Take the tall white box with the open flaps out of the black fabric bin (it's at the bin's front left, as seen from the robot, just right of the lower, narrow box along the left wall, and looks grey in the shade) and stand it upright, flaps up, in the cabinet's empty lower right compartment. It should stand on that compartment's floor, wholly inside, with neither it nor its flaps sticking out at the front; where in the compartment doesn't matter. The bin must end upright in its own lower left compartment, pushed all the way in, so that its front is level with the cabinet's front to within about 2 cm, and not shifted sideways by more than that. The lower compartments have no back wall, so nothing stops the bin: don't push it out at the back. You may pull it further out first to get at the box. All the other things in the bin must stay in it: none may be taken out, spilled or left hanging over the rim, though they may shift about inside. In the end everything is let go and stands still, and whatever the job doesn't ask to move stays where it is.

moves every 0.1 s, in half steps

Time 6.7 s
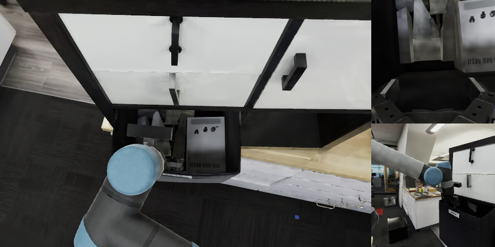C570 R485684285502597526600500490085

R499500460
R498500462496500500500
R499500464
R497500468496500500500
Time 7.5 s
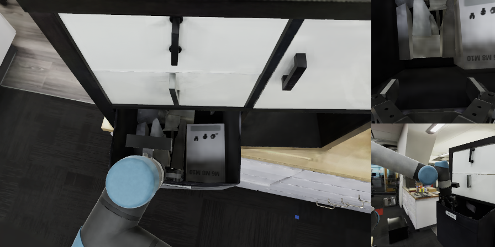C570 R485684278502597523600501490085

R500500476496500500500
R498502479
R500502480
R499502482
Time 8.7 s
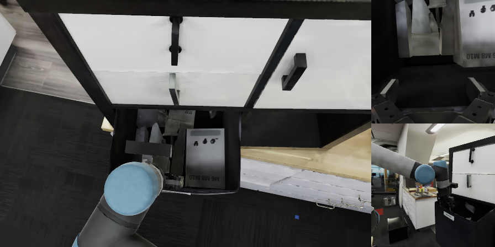C570 R485684274502598521599500490085

R500500485
R500500485497500501500
R500500487
R499500488
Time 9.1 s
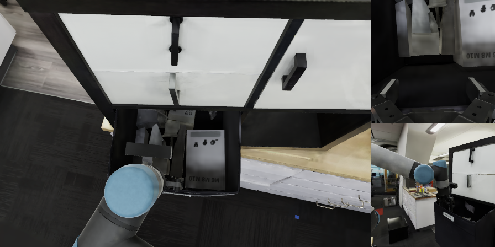C570 R485685273501598520599501490085

R498500490
R500500491
R499500493
R499500493
R499500493
R499500493
R499500493
R497506505
R497510516
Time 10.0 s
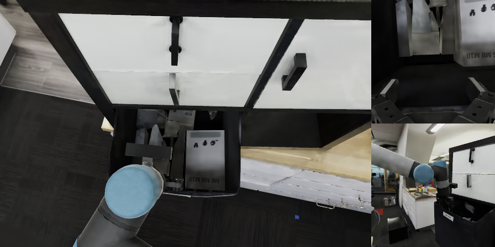C570 R485685273501598520600501490085

R495514524
R494518532
R492520536498498499500
R491520533
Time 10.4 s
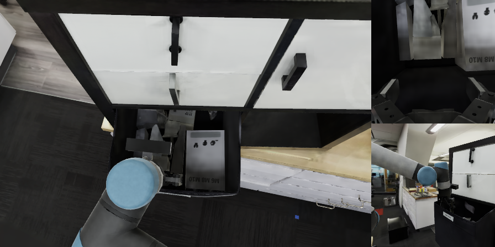C570 R484687276501598520600501490085

R491522533
R492524536
R492520532
R492524532
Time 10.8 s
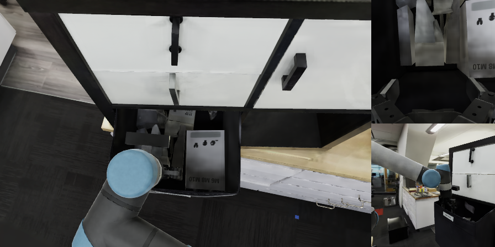C570 R483690280501598519600501491085

R493528530
R495524526
R495528524
R496532522
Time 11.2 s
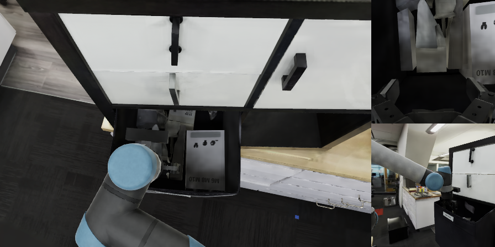C570 R482693283501598519600501491085

R498528519
R497534516
R498538514
R497536512
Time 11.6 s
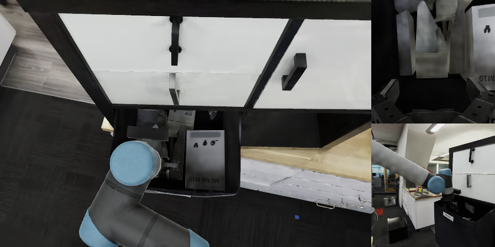C570 R482697286501598520600501491085

R498540510
R498544508
R497540505
R497544505
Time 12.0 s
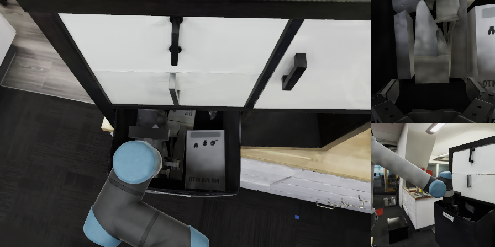C570 R482701287501598520600501491085

R497546505
R498542504
R498544504
R498546504
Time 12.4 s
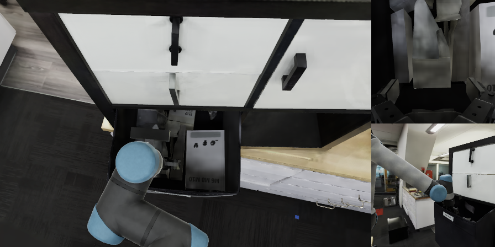C570 R483706288501598520600501491085

R497542503
R497544503
R496546505
R498544504
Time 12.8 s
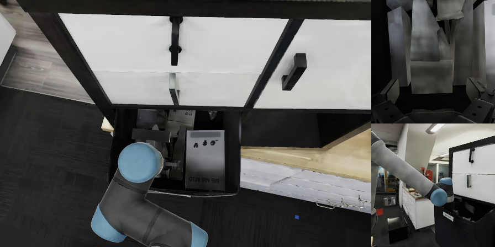C570 R483711289501598520600501491085

R498542504
R498540504
R497538503
R497534503
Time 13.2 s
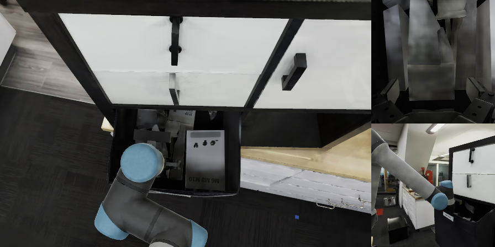C570 R483715290501598520600501491085

R497532501
R497530501
R497528501
R497526501
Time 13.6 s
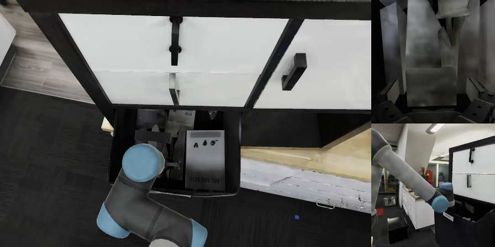C570 R483718290501598520600501491085

R497524501
R496522498
R496518498
R496516498
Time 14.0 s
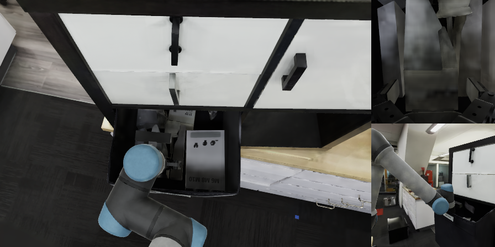C570 R483720291501598520600501491085

R496516498
R496516498
R496514498
R496514498
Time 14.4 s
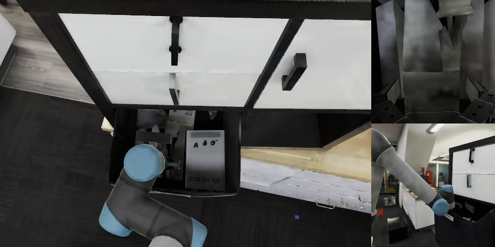C570 R483722291501598520600501491085

R496512498
R497512497
R497512497
R497512497
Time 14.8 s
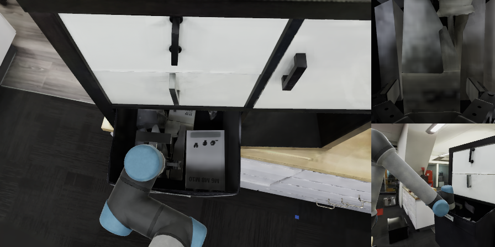C570 R483723291501598520600501491085

R497512497
R496512498
R496512498
R496512498
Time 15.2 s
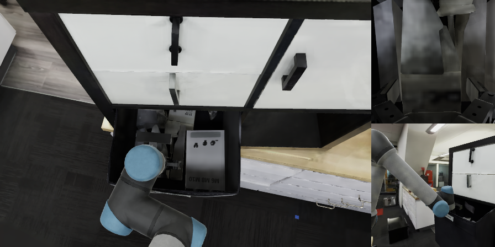C570 R483724291501598520600501491085

R496512498
R497510497
R497508497
R497506497498498499460
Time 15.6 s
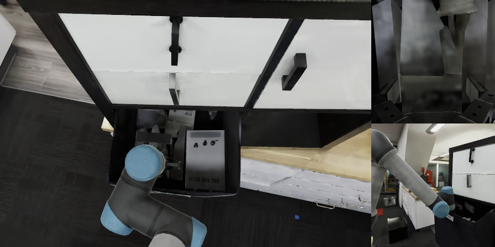C570 R483725292501598520600501491085

R497506497498498499460
R497504497498498499460
R497504497
R497502497498500499460
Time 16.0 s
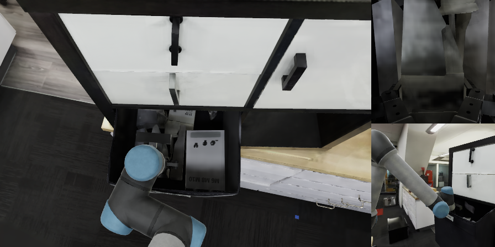C570 R483725292501598519600500492061

R499502497498500499460
R499500497498500499460
R498496495498500499460
R498496495498500499460
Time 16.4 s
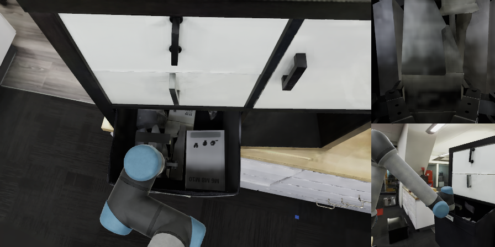C570 R482725291502598519600500492058

R498496495
R499496497
R499496497
hold
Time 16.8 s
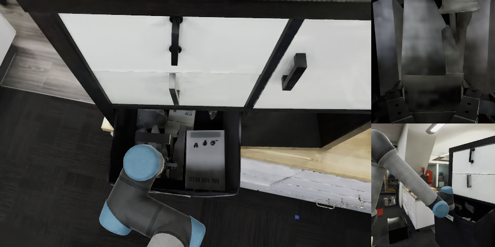C570 R482725291502598519600500492058

hold
hold
hold
hold
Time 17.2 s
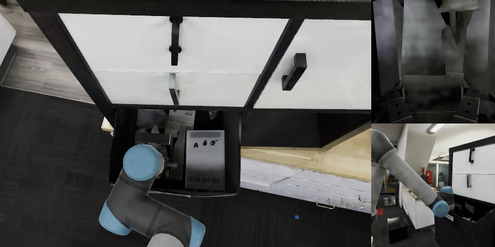C570 R482724291502598518600500492058

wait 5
R502486496
R501470494
R504444486
R505422480
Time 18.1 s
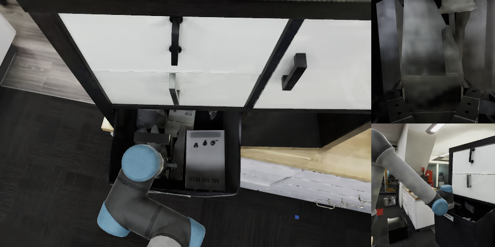C570 R482721290502598518600500492058

R509390471
R510362465
R511344461502498501490
R513330458
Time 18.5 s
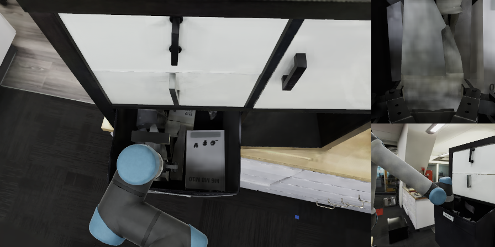C570 R483706286502598518600500492058

R526330457
R540332457504498500490
R566342458509500500490
R586350458512500499490
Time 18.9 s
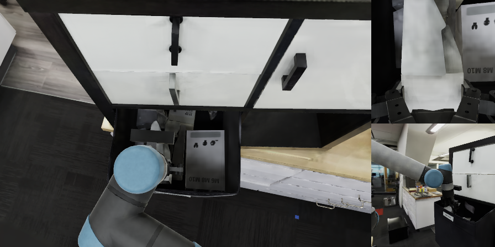C570 R487687281501598520600500493058

R603356459515502500490
R612360462516502499490
R589394470513502500490
R590394471513502500490
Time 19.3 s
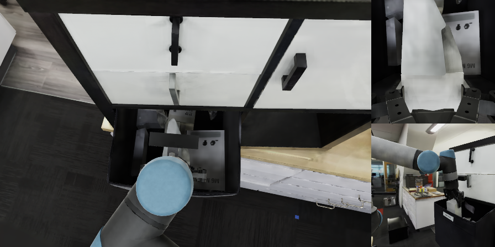C570 R499671276502597526600500492058

R592392472513502500490
R598378473512502499490
R605364474512502499490
R604356471510502498490
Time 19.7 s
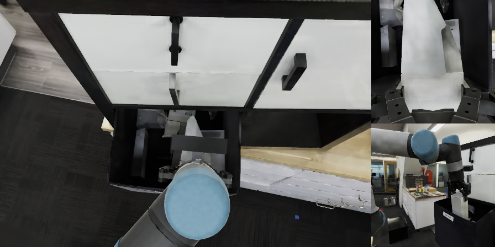C570 R510658273502595530600501491058

R603352468510502498490
R578386474507502499490
R574392455507502499490
R571396438509502500490
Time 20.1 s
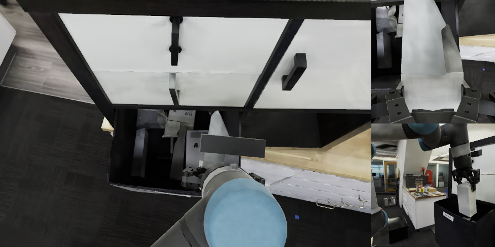C570 R521643269503594533599500490058

R574392415509500500490
R577388399512500499490
R578386388512500499490
R578384384512500499490
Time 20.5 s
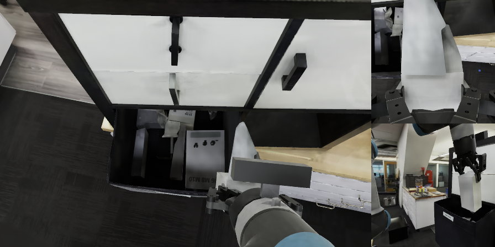C570 R530630258503593537599501490058

R559412410510500498490
R542438438505500498490
R523462464
R513480482
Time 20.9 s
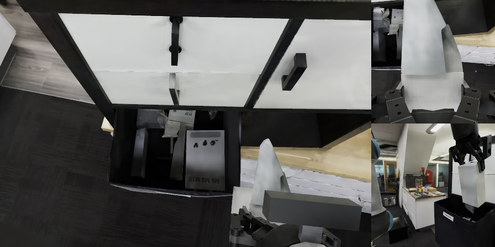C570 R536622249504592539599501490058

R506488492
R503492497
R503494499
hold
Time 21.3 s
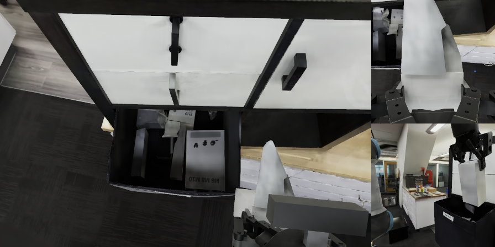C570 R536621248504592540599500490058

hold
hold
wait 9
R513512506
R546540524
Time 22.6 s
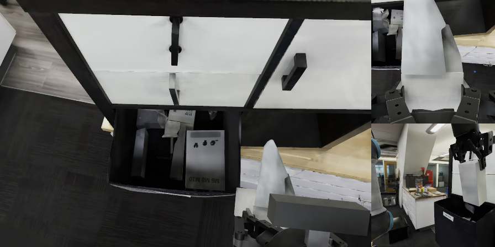C570 R537621249504592540599500490058

R595584548499498502490
R646640576497496501490
R689704601497494501490
R657676584
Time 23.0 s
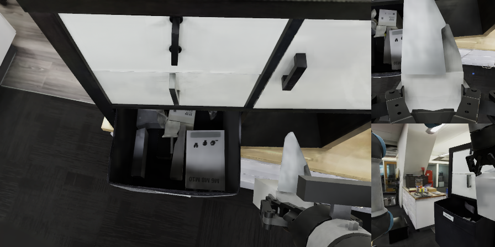C570 R552635257503592539600501491058

R670724594497494501490
R620672569
R635726580497494501490
R598676559
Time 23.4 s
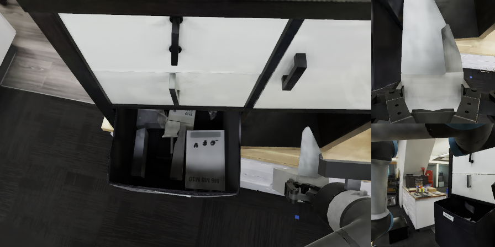C570 R570659267502592539600501493058

R611734569496494500490
R580684550
R586736557
R579770558496496500490
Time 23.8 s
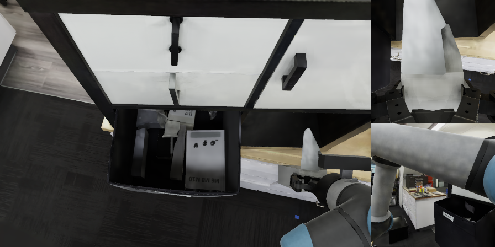C570 R581684274501593537600501495058

R560724546
R550734541498496499490
R536714532
R524678524498496499490
